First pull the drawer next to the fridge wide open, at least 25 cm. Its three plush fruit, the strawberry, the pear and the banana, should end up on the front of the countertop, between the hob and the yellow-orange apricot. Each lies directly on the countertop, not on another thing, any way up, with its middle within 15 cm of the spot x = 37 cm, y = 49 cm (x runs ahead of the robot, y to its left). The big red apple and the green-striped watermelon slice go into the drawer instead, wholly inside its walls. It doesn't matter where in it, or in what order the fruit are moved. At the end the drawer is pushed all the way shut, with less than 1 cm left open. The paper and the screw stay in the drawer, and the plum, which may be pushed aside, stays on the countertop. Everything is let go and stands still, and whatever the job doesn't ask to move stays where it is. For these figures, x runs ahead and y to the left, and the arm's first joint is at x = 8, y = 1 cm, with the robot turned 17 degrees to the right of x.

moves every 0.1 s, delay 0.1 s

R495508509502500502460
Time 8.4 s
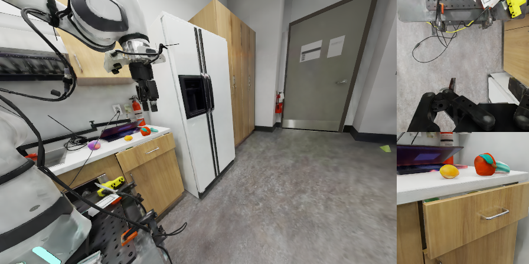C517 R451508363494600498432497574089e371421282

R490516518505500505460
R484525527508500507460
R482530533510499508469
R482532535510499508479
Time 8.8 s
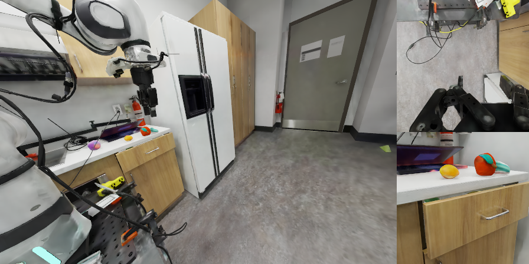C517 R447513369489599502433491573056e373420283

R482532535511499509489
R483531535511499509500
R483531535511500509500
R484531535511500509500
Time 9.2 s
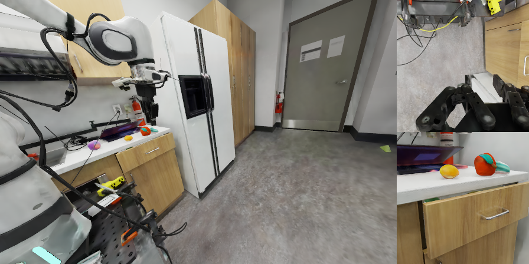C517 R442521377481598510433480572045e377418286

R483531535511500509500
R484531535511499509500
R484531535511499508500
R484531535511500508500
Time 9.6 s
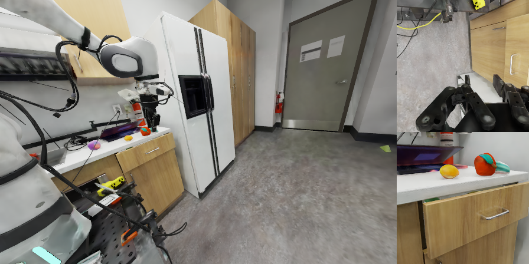C517 R435531388471593521436465568045e385417292

R485532535511500508500
R485532535511500508500
R486532534510500508500
R486532534510500508500
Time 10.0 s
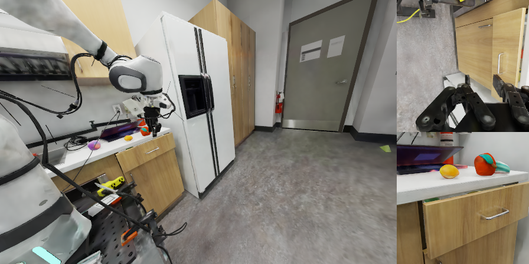C517 R430539397464589529439454564045e391416300

R487532536510500507500
R489531538510500507500
R489531539510500507500
R490532539510500507500
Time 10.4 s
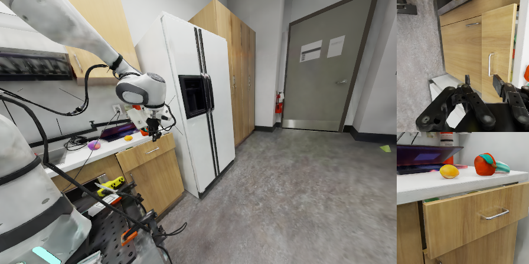C517 R422549407455581538444441558045e397418312

R490533540510500507500
R490533540510499507500
R488533540510499507500
R485532541510499508500
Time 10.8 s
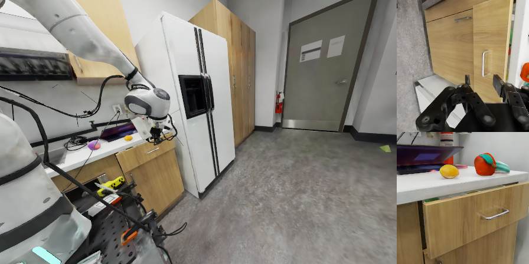C517 R418558416450574545448432553045e403422325

R484531541510499509500
R484531542511499509500
R485530541511499509500
R491522532509499507500
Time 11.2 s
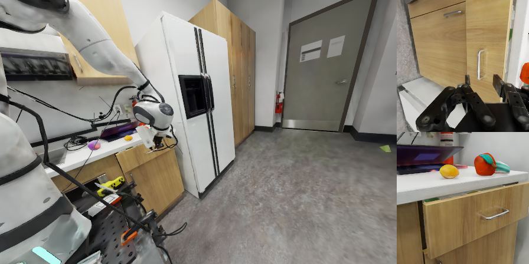C517 R413566424444566550453425547045e407427336

R492519529508500506500
R494515528508500506500
R494513527508500506500
R496510522507500505500
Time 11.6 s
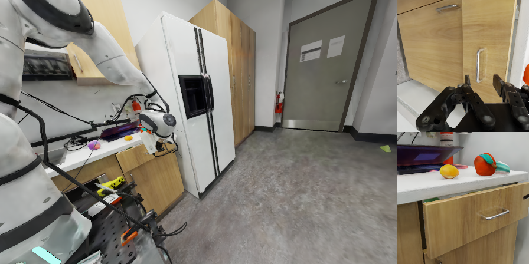C517 R410573431441560553457420542045e411434345

R497509520506501505500
R498507518506501505500
R498505516506501504500
R499504515506501504500
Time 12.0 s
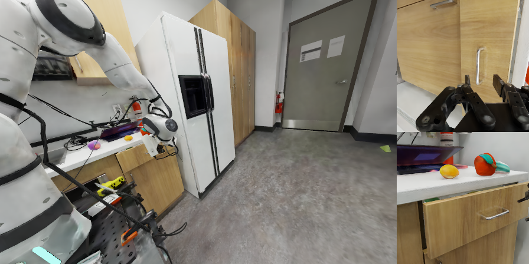C517 R408577435438556555459417539045e413438350

R499503514505501504500
R499502514505501504500
R499502514505501503500
R500501512505501503500
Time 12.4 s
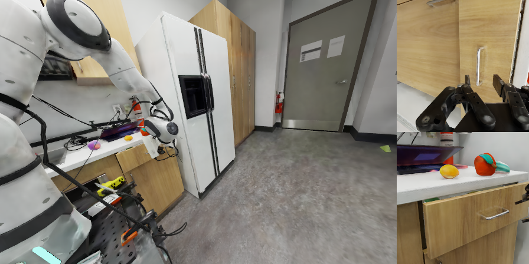C517 R406579438437553556461415537045e415441352

R501499510504501502500
R502498508504501502500
R503496507503501502500
R503496506503502502500
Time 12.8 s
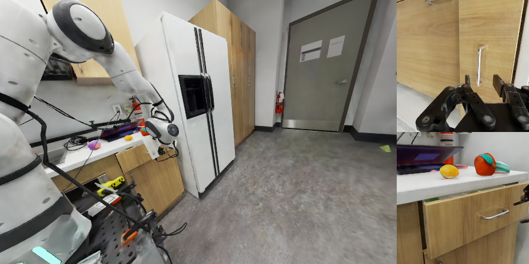C517 R406580439437553557461415536045e415442354

R503495506503502502500
R502497505503501502500
R501498503
hold
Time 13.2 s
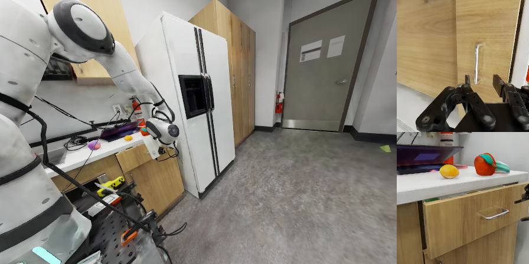C517 R407579440436550559463414534045e416442353

hold
hold
hold
hold
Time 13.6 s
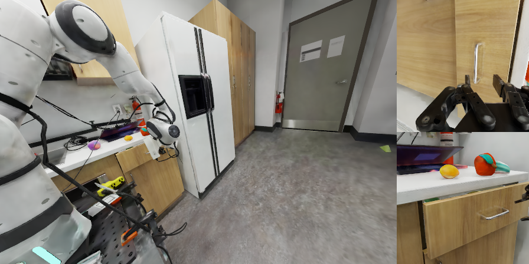C517 R407579440436549559464413533045e417443354

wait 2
R494505505
R487510511
R480516517
R476521520
R476525521
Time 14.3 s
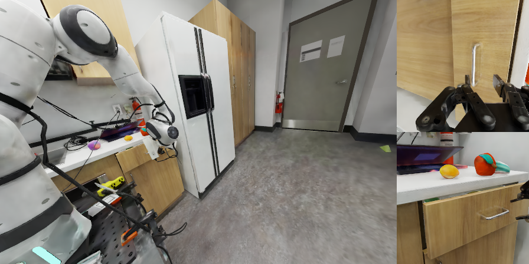C517 R402580444435547560466412532045e416445356

R477527521498500497500
R478527521497500496500
R479526521497500496500
R487520515498500496460
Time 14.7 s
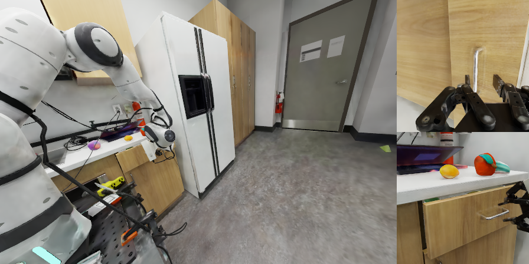C517 R395585449435547560466412532045e415449360

R494515509498500496460
R500510504498501497460
R503507502498501497469
R503506501498501497479
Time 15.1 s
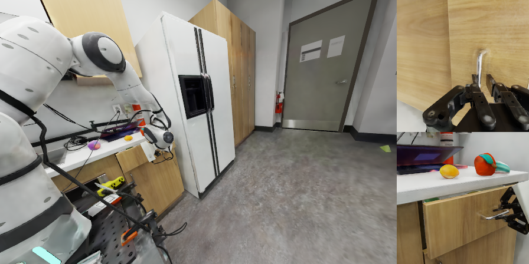C517 R392588452435547559466412532017e415452363

R502503501499500497489
R501501502499500497492
R501501502499500497492
R501501502499500497492
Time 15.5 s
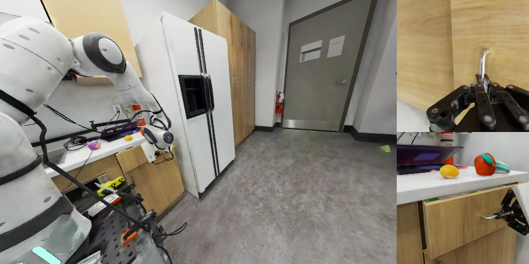C517 R392589452435548559465412533009e414452363

R502501502
R502501501
R503501501
R503501500
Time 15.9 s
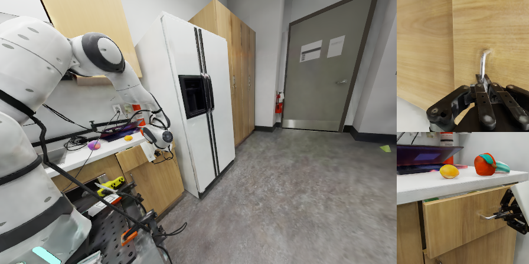C517 R392589452436550559463413533009e414452363

R513501491
R523501482
R533501473
R544501463
R553501455
R558501450
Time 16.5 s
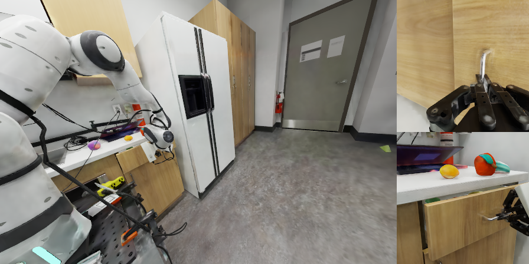C517 R396589448436550558463413534009e415451362

R559501449
R557501450
R555501452
R553501454
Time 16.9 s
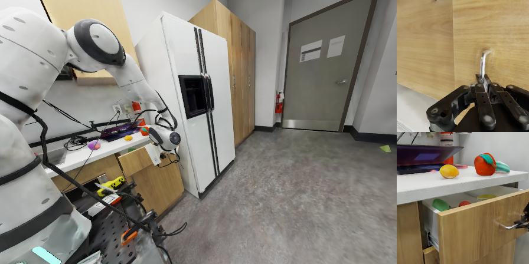C517 R407589438436550558463413534009e420449358

R552501455
R551501455
R551501456
R551501456
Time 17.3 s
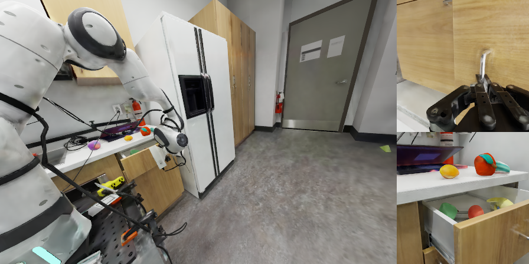C517 R418589428436550558463413534009e425448354

R551501456
R551501456
R550501456
R550501456
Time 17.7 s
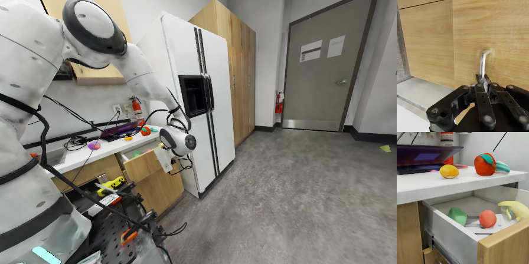C517 R429589418436550558463414534009e429448351

R549501457
R548501457
R548501458
R545501460
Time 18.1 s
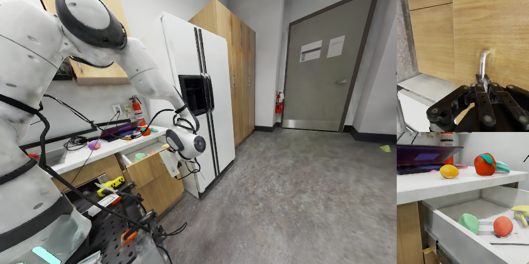C517 R441589407437552558462414535009e434448347

R535501469
R531501472
R527501476502500503492
R523501479502499503492
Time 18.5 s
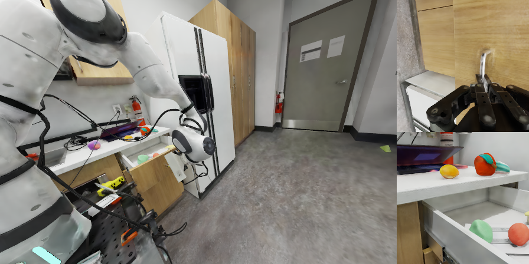C517 R450589399438552558461415535009e437448343

R522501480502499503492
R521501481502499503492
R520501483501499503492
R516501486501499503492
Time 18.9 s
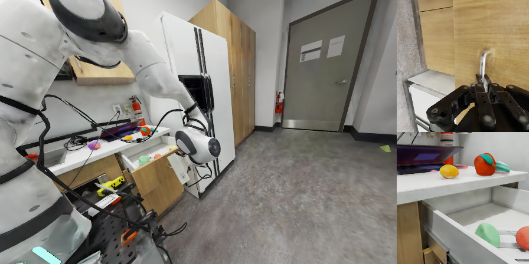C517 R454589395438552558461415535009e439449342

R515501487501499503492
R514501488501499503492
R514501487502499503492
R515501487502500503492
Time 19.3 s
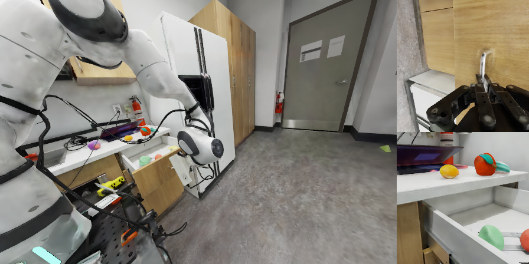C517 R456589393438552558461415535009e440450341

R515501486501500503492
R514501488
R512502490
R510502491501500502537
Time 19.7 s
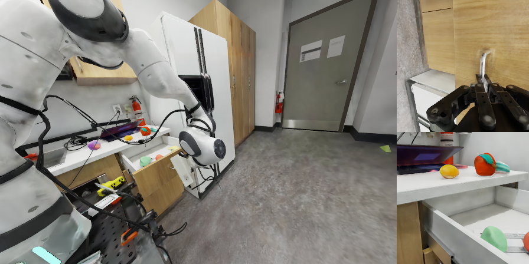C517 R458589391438552558462415535009e441450341

R509502492501500502537
R508502492501500503535
R500501491501499504525
R494500491501499505516
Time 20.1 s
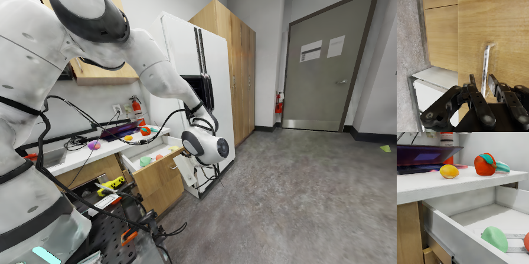C517 R462590391439553559460415536039e443451341

R491498493501498505507
R492496496501498503500
R494495498
R497496500
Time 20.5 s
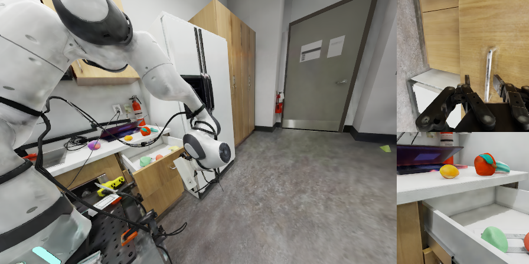C517 R461590389437551559463414535045e444453340

R498496501
R499497501
R499497501
R499497500
R499497500
R500498500
R499498500
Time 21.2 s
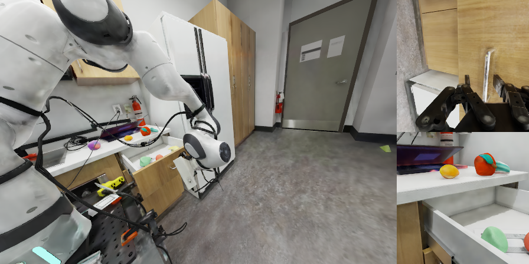C517 R460590389436550559463413534045e444453340

hold
hold
R499500498
R499501499
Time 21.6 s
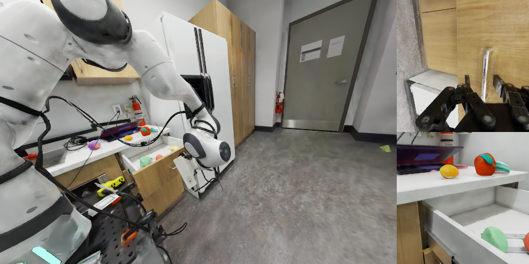C517 R460589390436550559463413534045e444452340

hold
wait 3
R507490495499500498500
R513478489497500497500
R510457491493500492500
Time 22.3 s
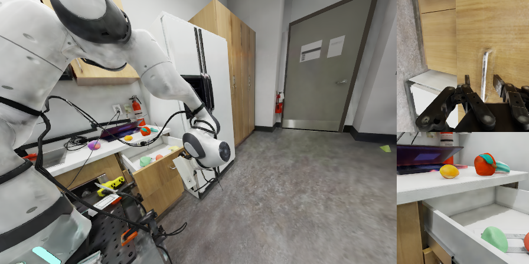C517 R460588389436550558463414534045e443450339

R506439495488501488500
R496427502484502484500
R487421507482501481500
R475430514482501480540
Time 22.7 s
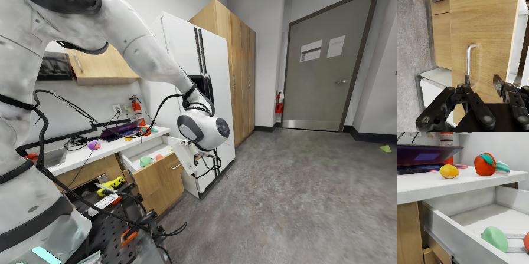C517 R464574387442563552453422542045e433438333

R468442517483502481540
R463464519484503482540
R461482521485503484532
R461498522487502486522
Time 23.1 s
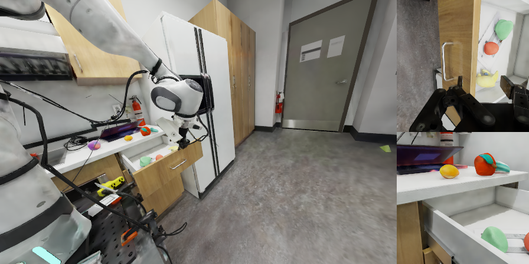C517 R457557394457581540439441553072e412423322

R463508524488502488513
R466514525488502489500
R468517526489502489500
R468518527489502489500
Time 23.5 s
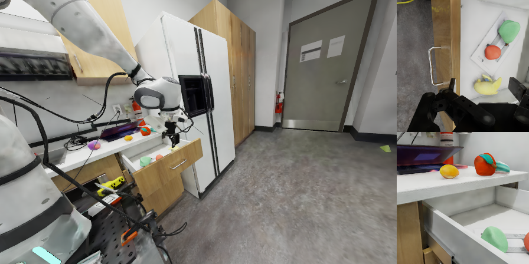C517 R445558401468590529432457560089e404420320

R468518528489502489500
R469520529489502489500
R470522530489502490500
R470524530489503490500
